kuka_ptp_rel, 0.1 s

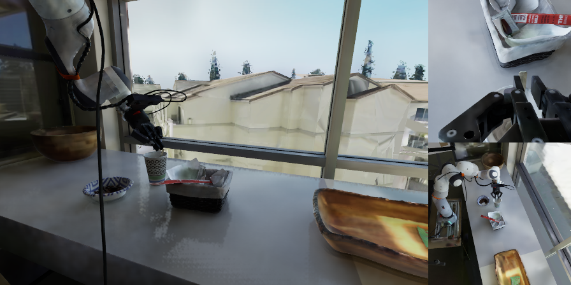R joints 27 19 0 -110 -44 98 -45, 531 77 152, -2 -75 -66, -100 1 2, 17. Camera -7 -470 343, 84 49 -23, 51 -86 1

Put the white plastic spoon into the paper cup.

PTP_REL {A1 -0.03, A2 0.01, A3 0.04, A4 0.03, A5 -0.05, A6 -0.05, A7 0.01}
GRIP(35.2)
